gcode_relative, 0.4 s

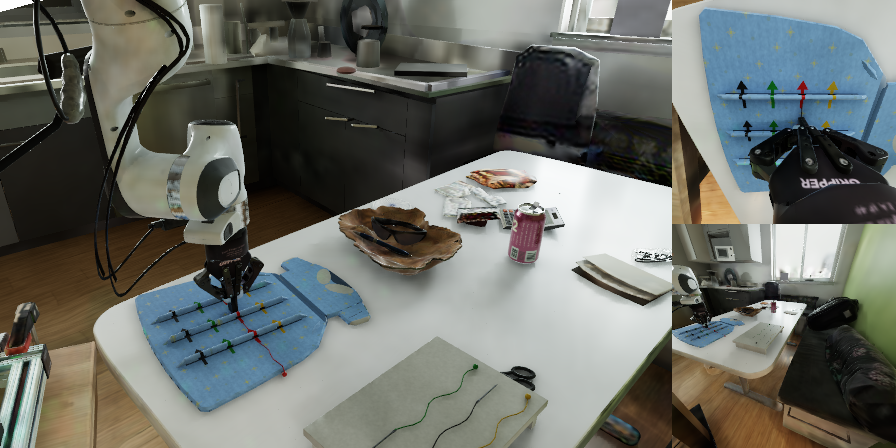R 380 297 19, 0 0 -100, 97 23 0, 1. Camera 277 -510 572, 32 84 -44, 93 -36 0

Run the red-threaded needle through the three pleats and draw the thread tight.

G91 G1 X-3.4 Y11.6 Z0.0 A0.0 B0.0 C0.0 S0.0
